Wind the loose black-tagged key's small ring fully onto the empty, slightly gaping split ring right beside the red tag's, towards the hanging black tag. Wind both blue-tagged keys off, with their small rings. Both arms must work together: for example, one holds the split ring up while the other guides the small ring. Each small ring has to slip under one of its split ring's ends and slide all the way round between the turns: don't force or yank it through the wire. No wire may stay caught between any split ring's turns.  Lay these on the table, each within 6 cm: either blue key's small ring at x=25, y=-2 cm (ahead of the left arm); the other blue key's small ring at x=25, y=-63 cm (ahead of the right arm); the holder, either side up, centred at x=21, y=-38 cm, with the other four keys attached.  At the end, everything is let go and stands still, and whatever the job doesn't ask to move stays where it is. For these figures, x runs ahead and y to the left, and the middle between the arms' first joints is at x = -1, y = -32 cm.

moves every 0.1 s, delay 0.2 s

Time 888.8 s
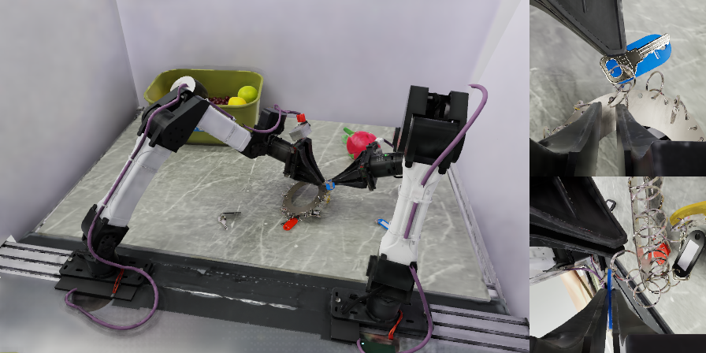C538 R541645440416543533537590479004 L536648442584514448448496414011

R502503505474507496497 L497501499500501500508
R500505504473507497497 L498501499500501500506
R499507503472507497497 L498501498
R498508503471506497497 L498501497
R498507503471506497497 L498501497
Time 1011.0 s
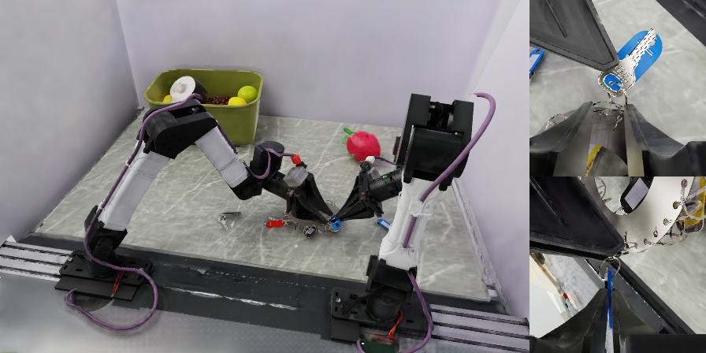C538 R540652412421560514559580489004 L537654413583510446445523420023

L502495501
R500499502 L501497500
R501498503
R501498503
R501498503
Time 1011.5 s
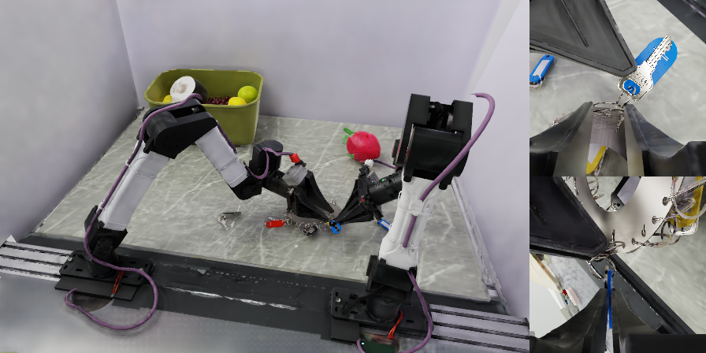C538 R540653411421560512559580488004 L537652414584508447447527420023

R501498503
R501498503
R501498502 L499502499
R501498502 L499502499
R501498502 L499501499
R501498502 L499501499
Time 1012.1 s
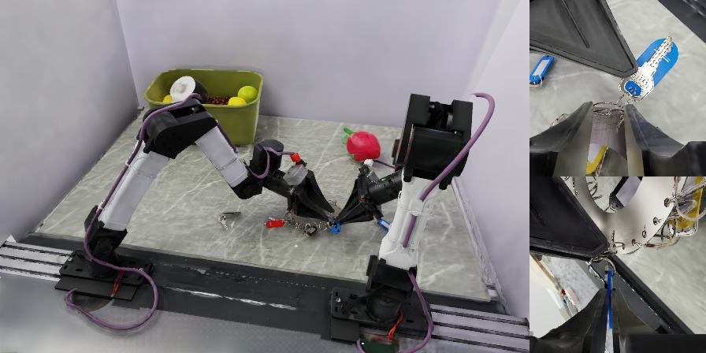C538 R540653411421561511560580488004 L538652414584509447446526420023

R500499501
R500499500
hold
hold
hold
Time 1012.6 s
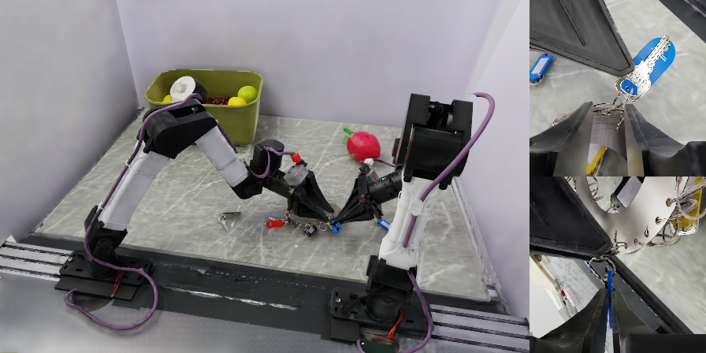C538 R540653411422561512560579489004 L538652414584509447446525419023

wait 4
R499501499502498500497
R499503499504496500497
R499504498506494501497
R498506498508493501497
R498506498509492501497
R498507497509492502497
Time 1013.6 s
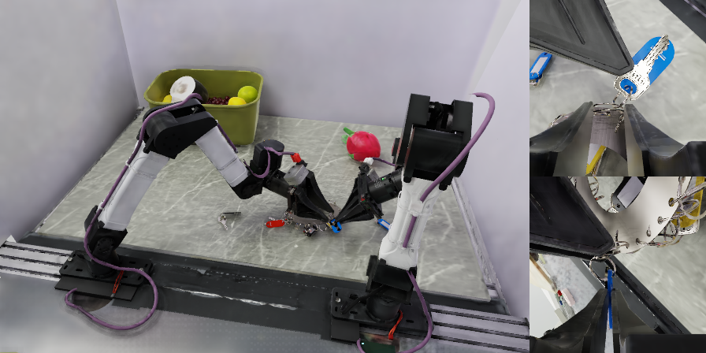C538 R540653411422561512560579491004 L538652414584509447446525419023

R498507497509491502497
R499507497509491503497
R498507497506493503497
R498506497504495503497
R498505497502497502497
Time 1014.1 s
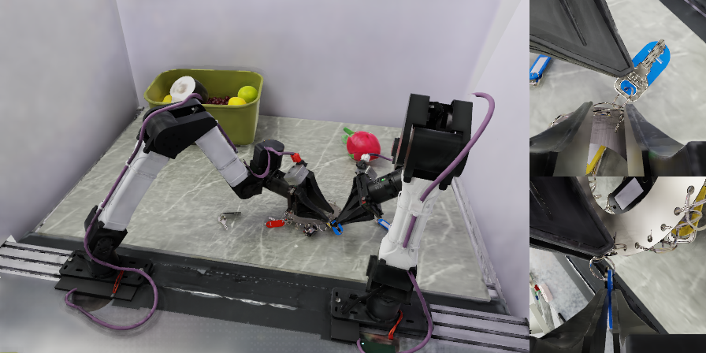C538 R540654411421560512561579504004 L538652414584509447446525419023

R498504497501498502497
R498504497
R498504497
R498504497
R498504497
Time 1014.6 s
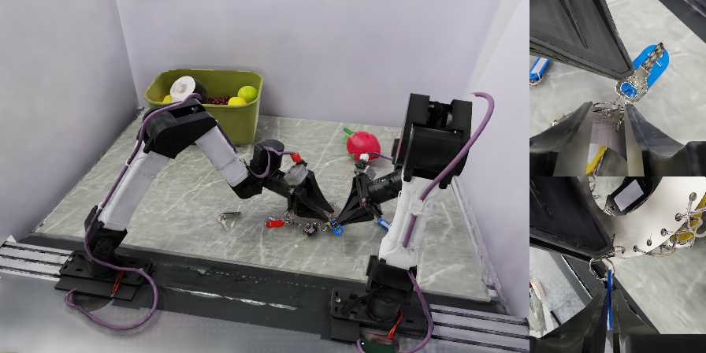C538 R540654411420559512560579508004 L538652414584509447446525419023

R499503497
R500501497
R500501498
hold
hold
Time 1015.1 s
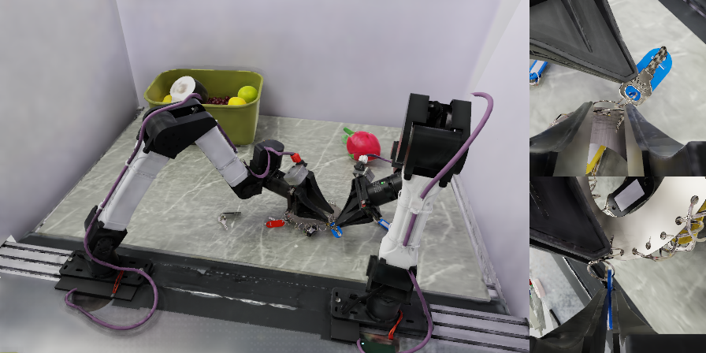C538 R540655411419558511559580509004 L537652414584509447446525419023

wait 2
R500501499500499500497
R501501499501498499497
R501502498502498499497
R501503498503497499497
R501503498504497499497
R502504498504497499497
R502503499504498499497
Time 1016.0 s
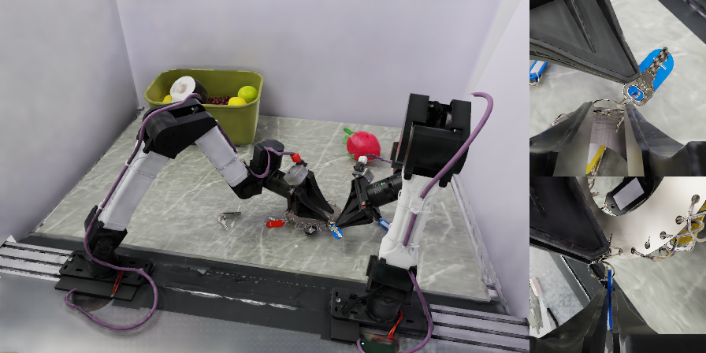C538 R540656410419558511559580511004 L537652414584509447446525419023

R502502501503498499497
R502501502
R502501502
R502500502
R502500502
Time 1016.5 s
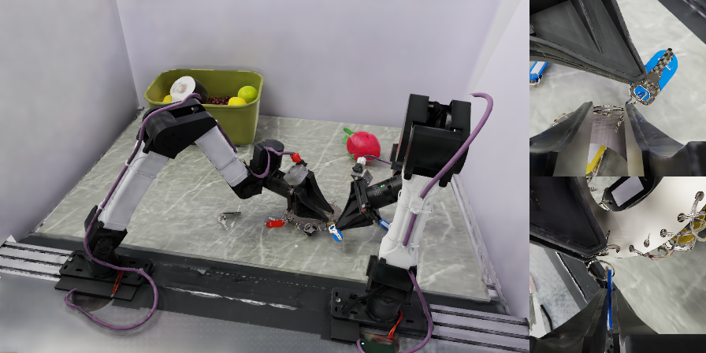C538 R539656409419558510558580514004 L537652414584509447446525419023

R502500502
R502500502
R502500503
R501499502
R501499502
